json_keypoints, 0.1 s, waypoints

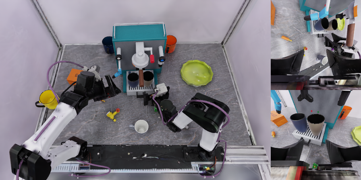R 319 -52 84, 93 35 -9, 35 -94 -1, 84. L 259 151 180, 63 -43 -65, -3 -85 53, 84. Camera -162 11 952, 49 3 -87, 1 -100 -2
{"right": {"points": [207.0, -94.2, 94.9, 300.5, -3.3, 84.9, 337.1, -100.6, 83.7]}, "left": {"points": [183.6, 202.7, 257.8, 257.4, 107.3, 207.3, 260.7, 195.5, 152.4]}}

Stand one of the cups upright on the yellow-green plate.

{"right": {"points": [225.7, -83.9, 105.8, 321.9, 4.8, 106.8, 356.2, -93.4, 105.3]}}
